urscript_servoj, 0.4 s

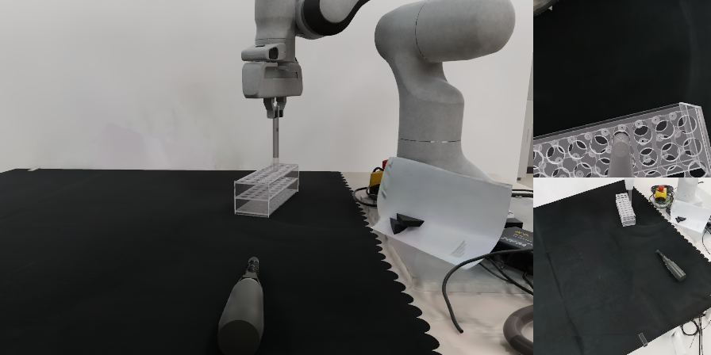R joints 33 -50 -70 -162 -60 122 -92, 293 -158 221, -1 -2 -100, 49 87 -2, 15. Camera 255 797 272, 6 -98 -21, -100 -6 0
servoj([0.5795, -0.8690, -1.2289, -2.8333, -1.0419, 2.1293, -1.5983])
rq_move(206)

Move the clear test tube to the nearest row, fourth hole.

servoj([0.5882, -0.8749, -1.2447, -2.8465, -1.0449, 2.1382, -1.6059])
rq_move(228)
